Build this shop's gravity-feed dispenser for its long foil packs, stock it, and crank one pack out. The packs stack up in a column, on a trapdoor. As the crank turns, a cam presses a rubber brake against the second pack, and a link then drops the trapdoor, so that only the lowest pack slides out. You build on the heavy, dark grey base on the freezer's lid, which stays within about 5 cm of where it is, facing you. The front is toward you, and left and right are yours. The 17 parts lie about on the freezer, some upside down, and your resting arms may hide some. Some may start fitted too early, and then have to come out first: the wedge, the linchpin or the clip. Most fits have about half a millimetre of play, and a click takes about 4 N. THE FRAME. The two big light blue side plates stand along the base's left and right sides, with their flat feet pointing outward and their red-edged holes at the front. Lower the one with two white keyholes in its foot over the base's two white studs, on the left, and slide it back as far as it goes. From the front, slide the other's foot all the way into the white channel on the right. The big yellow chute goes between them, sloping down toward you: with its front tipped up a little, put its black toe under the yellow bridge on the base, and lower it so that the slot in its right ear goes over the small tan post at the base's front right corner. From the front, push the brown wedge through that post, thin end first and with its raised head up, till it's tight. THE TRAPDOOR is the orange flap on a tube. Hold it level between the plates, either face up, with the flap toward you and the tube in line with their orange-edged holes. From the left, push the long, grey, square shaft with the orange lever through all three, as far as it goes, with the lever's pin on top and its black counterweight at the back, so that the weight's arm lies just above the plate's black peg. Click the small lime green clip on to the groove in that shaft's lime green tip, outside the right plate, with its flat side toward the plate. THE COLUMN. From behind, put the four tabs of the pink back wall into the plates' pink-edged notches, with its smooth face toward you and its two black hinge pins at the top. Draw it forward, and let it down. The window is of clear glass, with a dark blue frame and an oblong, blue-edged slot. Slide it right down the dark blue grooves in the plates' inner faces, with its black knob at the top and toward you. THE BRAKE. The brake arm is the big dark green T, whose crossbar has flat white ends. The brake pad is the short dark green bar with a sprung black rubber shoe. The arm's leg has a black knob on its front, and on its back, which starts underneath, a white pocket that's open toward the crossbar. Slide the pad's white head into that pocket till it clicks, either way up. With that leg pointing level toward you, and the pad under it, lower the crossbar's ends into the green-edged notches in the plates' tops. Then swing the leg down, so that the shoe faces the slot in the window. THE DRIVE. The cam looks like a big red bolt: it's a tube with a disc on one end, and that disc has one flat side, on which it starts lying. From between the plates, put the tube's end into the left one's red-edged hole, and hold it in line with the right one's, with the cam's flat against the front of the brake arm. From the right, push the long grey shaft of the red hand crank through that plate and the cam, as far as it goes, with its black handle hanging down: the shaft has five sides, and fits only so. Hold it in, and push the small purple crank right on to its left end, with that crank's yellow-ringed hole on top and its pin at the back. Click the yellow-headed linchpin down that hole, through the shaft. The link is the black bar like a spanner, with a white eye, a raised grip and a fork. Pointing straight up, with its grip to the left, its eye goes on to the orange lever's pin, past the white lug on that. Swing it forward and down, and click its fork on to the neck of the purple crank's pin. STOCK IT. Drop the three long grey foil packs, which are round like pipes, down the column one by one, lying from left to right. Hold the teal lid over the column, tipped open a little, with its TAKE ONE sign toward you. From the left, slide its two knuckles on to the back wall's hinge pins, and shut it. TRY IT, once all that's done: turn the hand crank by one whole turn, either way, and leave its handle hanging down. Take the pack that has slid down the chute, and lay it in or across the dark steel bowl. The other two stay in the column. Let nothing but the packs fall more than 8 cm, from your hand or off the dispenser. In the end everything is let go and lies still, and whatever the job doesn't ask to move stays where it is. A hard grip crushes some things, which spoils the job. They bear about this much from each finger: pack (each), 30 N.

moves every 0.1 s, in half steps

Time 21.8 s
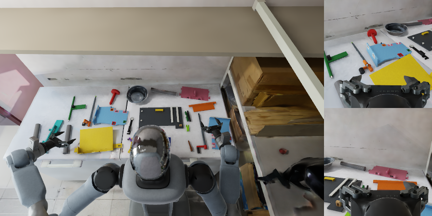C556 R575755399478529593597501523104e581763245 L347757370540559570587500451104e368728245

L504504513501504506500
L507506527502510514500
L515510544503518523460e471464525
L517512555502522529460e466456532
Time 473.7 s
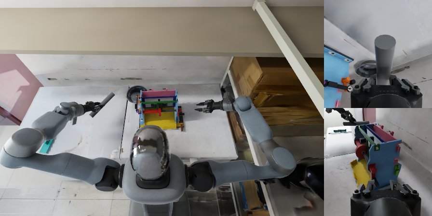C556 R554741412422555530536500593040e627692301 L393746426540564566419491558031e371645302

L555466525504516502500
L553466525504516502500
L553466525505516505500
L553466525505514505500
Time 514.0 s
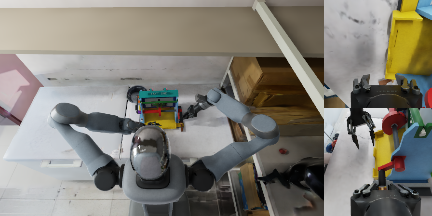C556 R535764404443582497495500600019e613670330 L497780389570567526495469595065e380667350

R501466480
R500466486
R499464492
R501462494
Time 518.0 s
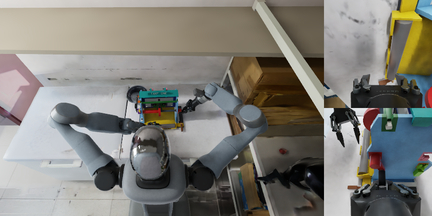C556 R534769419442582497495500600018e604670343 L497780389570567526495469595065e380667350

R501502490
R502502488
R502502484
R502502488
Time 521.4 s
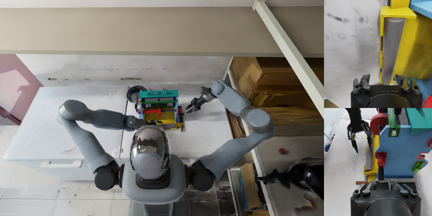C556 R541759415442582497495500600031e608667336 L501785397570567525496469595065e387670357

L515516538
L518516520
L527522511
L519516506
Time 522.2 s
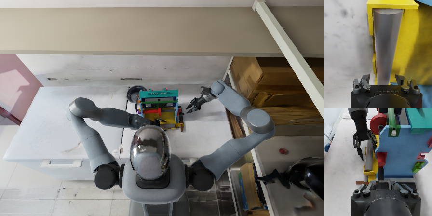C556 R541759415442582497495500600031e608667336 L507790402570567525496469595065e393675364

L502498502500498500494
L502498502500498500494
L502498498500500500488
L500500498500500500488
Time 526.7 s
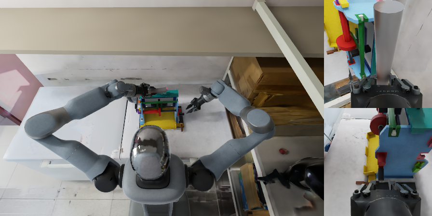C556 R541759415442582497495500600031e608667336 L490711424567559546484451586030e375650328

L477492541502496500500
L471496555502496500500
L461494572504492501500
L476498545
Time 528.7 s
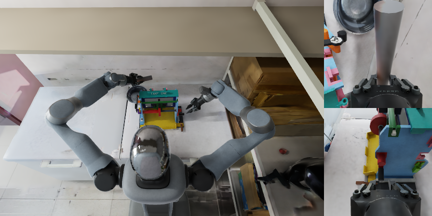C556 R541759415442582497495500600031e608667336 L464730469559557557476445580030e382661347

L480534528502496502500
L484546532
L480564534501498504500
L483540524
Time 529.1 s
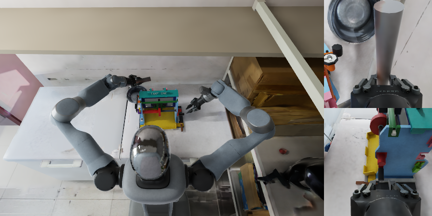C556 R541759415442582497495500600031e608667336 L460740474557558559476444579030e384665352

L489538521
L489550525502496500500
L485572526
L490544515
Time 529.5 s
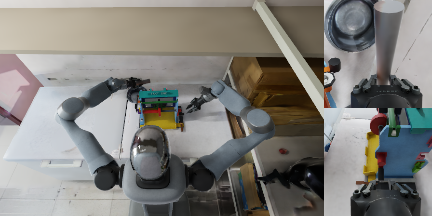C556 R541759415442582497495500600031e608667336 L459750478555558560474443578030e386669356

L490542515502498502500
L492552519e517518522
L494568513500498502500
L491546509
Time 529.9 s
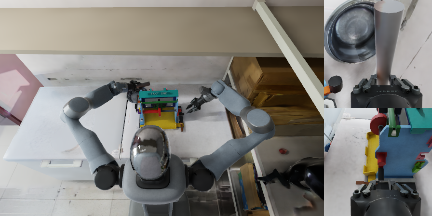C556 R541759415442582497495500600031e608667336 L457761481554558561474442577030e388673360

L495532507502498502500
L497532510
L499536504
L495528505
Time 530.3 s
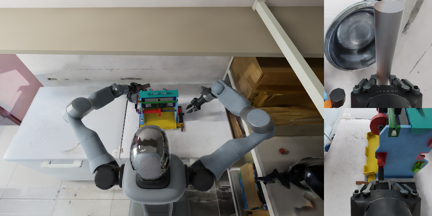C556 R541759415442582497495500600031e608667336 L457767482553558562474442577030e390676362

L497518506
L498510504
L498510502
L498512504502498500500
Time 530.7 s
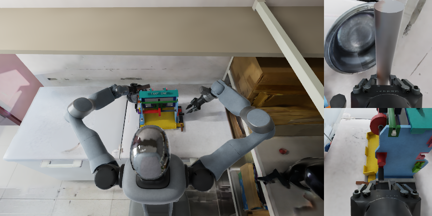C556 R541759415442582497495500600031e608667336 L457769483553557562473441576030e390678363

L498514502
L500516500
L500516500
L500510500
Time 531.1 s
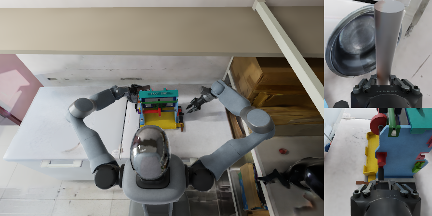C556 R541759415442582497495500600031e608667336 L457772482553557563473441576030e390679364

hold
hold
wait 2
L498506502
L498510500
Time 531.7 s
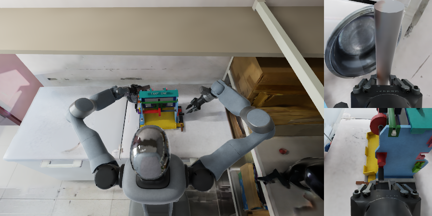C556 R541759415442582497495500600031e608667336 L457773483553557563473441576030e390680364

L498514498
L500514498
L500514500
L498514500502500502500
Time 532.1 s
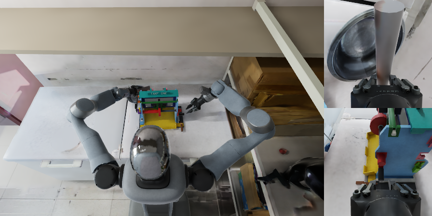C556 R541759415442582497495500600031e608667336 L457775483552557563473441576030e391681365

L498514500
L501516496
L501516496
L500514498
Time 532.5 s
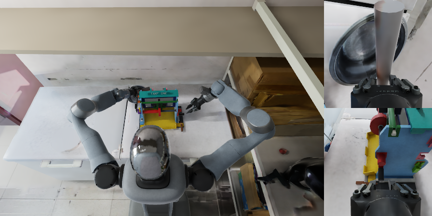C556 R541759415442582497495500600031e608667336 L456778482552557563474440576030e391682365

L500510500
L500510500
L498510500
L500512500
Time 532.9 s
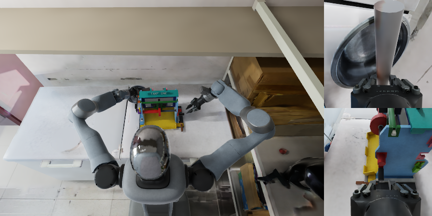C556 R541759415442582497495500600031e608667336 L456780482552557563474440576030e391683366

L500510500
L500508500
L500506498
L500506498
L500506498
L500504498
L500504498
L500504498
L500504498
hold
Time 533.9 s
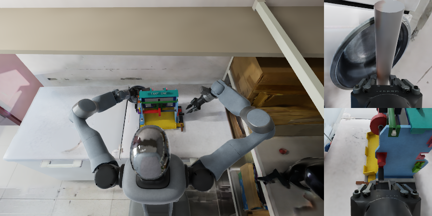C556 R541759415442582497495500600031e608667336 L457780483552557564474440575030e392684366

L498502498500500500518
L498502498500500500518
L500500500500500500513
L498496502
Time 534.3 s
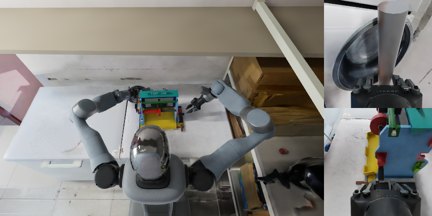C556 R541759415442582497495500600031e608667336 L457781482552557563474440576046e391684366

L498496502
L500496502
L500496502
L494492497
L491488493
L487488488
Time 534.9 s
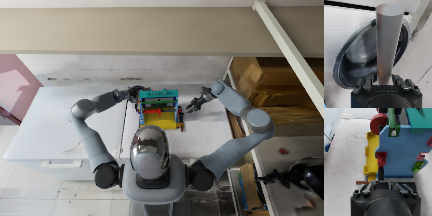C556 R541759415442582497495500600031e608667336 L455780481552557563474440575046e390682364

L490488487
L477476471
L467460458
L462454451
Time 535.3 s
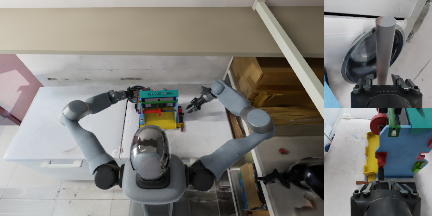C556 R541759415442582497495500600031e608667336 L449773475552557564474439575046e384678359

L466456447
L482476467
L499494490
L507502495
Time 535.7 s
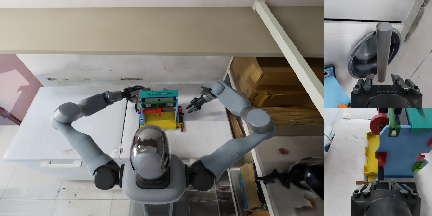C556 R541759415442582497495500600031e608667336 L446769470552557564474440575046e379674353

L504502499
hold
hold
hold
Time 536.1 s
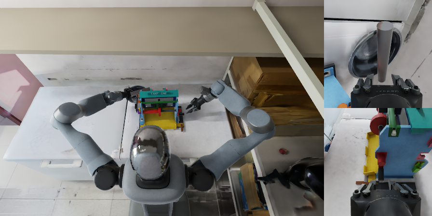C556 R541759415442582497495500600031e608667336 L446769470552557564474440575046e379674353

hold
hold
hold
hold
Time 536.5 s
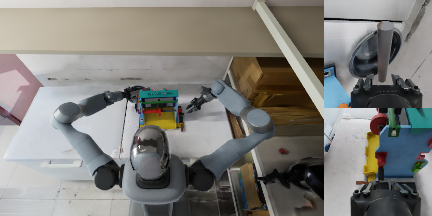C556 R541759415442582497495500600031e608667336 L446769470552557564474440575046e379674353

hold
hold
hold
hold
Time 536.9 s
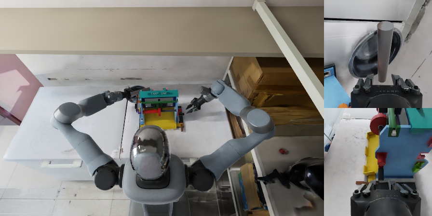C556 R541759415442582497495500600031e608667336 L446769470552557564474440575046e379674353

done
